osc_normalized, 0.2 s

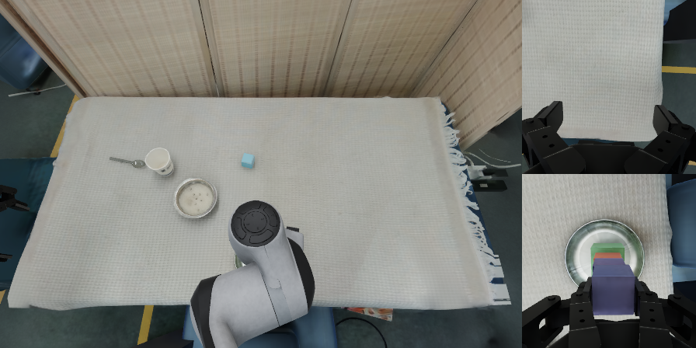R 334 -56 148, 0 0 -100, -100 9 0, 32. L 322 414 318, 2 -2 -100, -100 -3 -2, 85. Camera 240 -74 858, 40 3 -91, 7 -100 0

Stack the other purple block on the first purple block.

[0.001, 0.001, 0.005, 0.000, 0.000, 0.000, 1.00, 0.000, 0.000, 0.000, 0.000, 0.000, 0.000, -1.00]
